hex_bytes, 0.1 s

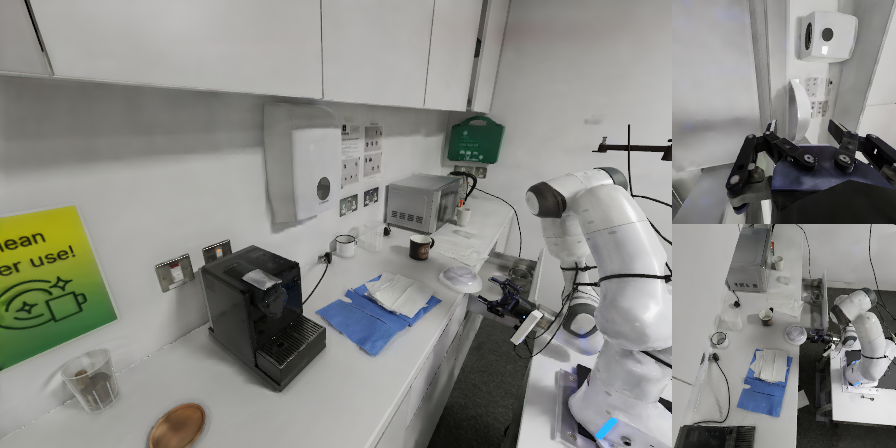R 544 583 845, -76 -24 61, 19 -97 -16, 88. Camera 590, 0 36 93, 100 1 0

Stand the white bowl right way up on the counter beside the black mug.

8027FF806800800800000
